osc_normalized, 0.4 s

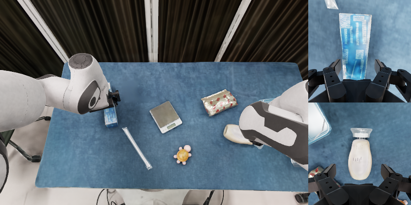R 378 -400 122, 2 1 -100, -94 35 -1, 85. L 519 181 44, -2 -1 -100, -24 97 0, 65. Camera 179 -34 851, 40 1 -92, -2 -100 -2

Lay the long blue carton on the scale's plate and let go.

[-0.001, 0.000, 0.001, -0.002, 0.008, -0.008, -1.00, -0.002, 0.001, -0.002, 0.000, 0.000, 0.000, -0.52]
